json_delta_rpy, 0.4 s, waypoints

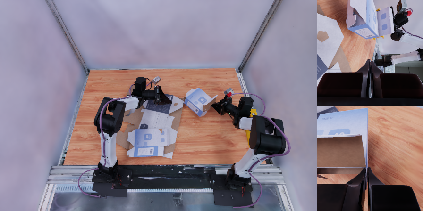R 423 -249 77, 69 67 -26, 68 -73 -10, 2. L 399 17 131, 13 -98 -17, -26 -20 94, 0. Camera -146 34 953, 53 5 -85, 6 -100 -2

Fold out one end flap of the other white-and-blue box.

{"right": {"position": {"x": -5.8, "y": 16.6, "z": -6.9}, "rotation": {"roll": 2.0, "pitch": 1.4, "yaw": 22.1}, "grip": 0.00}, "left": {"position": {"x": -1.2, "y": -12.7, "z": -24.6}, "rotation": {"roll": -4.6, "pitch": 11.6, "yaw": -10.0}}}
